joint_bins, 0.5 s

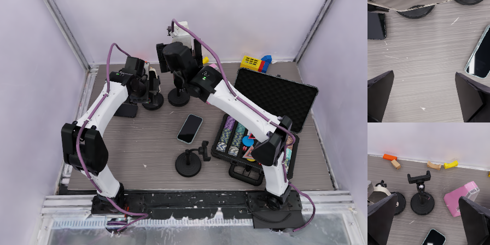R joints 52 115 128 -33 45 12, 418 43 385, 97 9 -25, 10 -99 4, 86. L joints -16 97 87 -50 -1 -11, 379 194 176, 46 -12 -88, -11 -99 8, 86. Camera -175 18 965, 50 2 -87, -1 -100 -3

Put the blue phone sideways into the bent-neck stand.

126 143 151 63 110 185 255 128 127 126 129 128 128 255
